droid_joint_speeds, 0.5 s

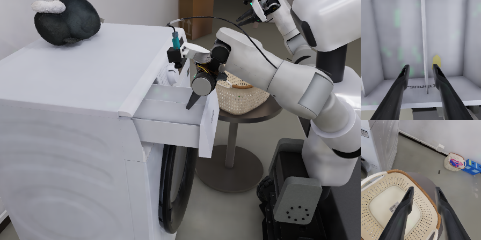R joints -124 -104 73 13 81 36 80, 213 -469 847, 82 -19 -55, 4 -92 38, 27. L joints -140 32 -121 32 -128 18 81, 360 155 838, 41 -6 -91, -14 -99 0, 32. Camera 324 762 1190, 8 -83 -56, -100 -10 0

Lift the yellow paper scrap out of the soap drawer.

[0.00, 0.00, 0.00, 0.00, 0.00, 0.00, 0.00, 0.32, 0.03, -0.01, -0.01, 0.01, -0.01, 0.00, 0.03, 0.23]
